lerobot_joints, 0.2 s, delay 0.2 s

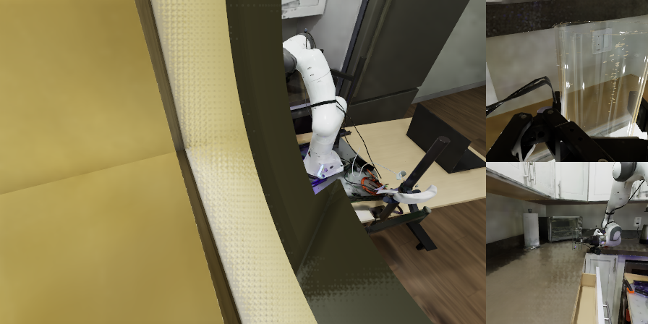R joints -43 31 -16 -128 93 78 -152, 473 -259 305, 82 56 6, -57 82 9, 68. Camera 581 812 1088, -15 -69 -71, -98 21 0
{"j1.pos": -43.4, "j2.pos": 31.2, "j3.pos": -16.2, "j4.pos": -128.2, "j5.pos": 92.8, "j6.pos": 77.7, "j7.pos": -151.7, "grip.pos": 78}

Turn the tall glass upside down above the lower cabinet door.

{"j1.pos": -44.3, "j2.pos": 38.9, "j3.pos": -15.6, "j4.pos": -123.3, "j5.pos": 93.1, "j6.pos": 74.9, "j7.pos": -159.4, "grip.pos": 32}
